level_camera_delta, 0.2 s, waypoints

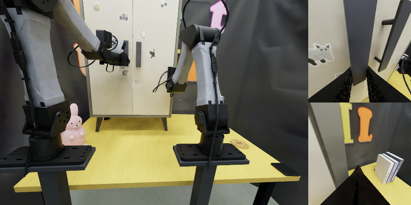R 161 76 838, 35 -1 94, 94 0 -35, 0. L -166 -41 756, 35 6 93, 94 0 -35, 29. Camera 447, 1 26 97, 100 -5 0

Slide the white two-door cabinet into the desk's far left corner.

R467498502500497500501 L467500502500496500471
